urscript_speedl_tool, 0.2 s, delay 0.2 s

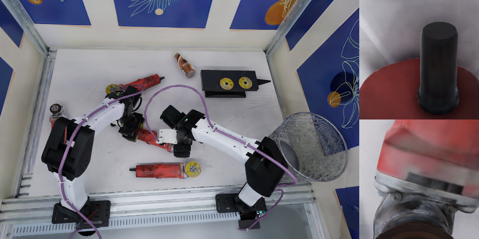R 81 846 256, -3 100 3, 3 -3 100, 68. L -102 896 318, 25 96 -10, 34 1 94, 49. Camera 925, 8 91 40, 100 -9 0

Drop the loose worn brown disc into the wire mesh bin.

speedl(in_tool([0.002, 0.002, -0.003, 0.00, 0.00, 0.00]), a=5) # right
rq_move(106) # right
speedl(in_tool([0.000, 0.000, 0.000, 0.00, 0.00, 0.00]), a=5) # left
rq_move(236) # left
